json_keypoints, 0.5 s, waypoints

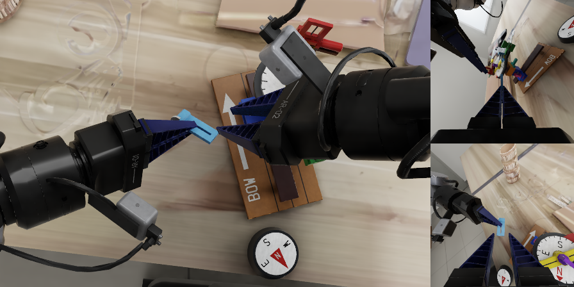R 263 143 244, 8 72 -69, 81 -45 -37, 34. L 256 188 196, 43 -86 -27, -47 4 -88, 5. Camera 126 220 847, 17 -10 -98, 9 -99 12
{"right": {"points": [253.8, 56.6, 326.2, 241.5, 155.2, 253.7, 285.3, 131.0, 233.4]}, "left": {"points": [204.2, 291.5, 228.5, 249.9, 188.5, 185.7, 261.5, 187.5, 207.3]}}

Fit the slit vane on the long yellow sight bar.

{"right": {"points": [253.4, 56.6, 326.1, 240.1, 155.5, 254.0, 285.2, 130.8, 233.1]}, "left": {"points": [200.6, 286.1, 231.2, 259.7, 186.1, 199.5, 269.1, 188.1, 217.1]}}
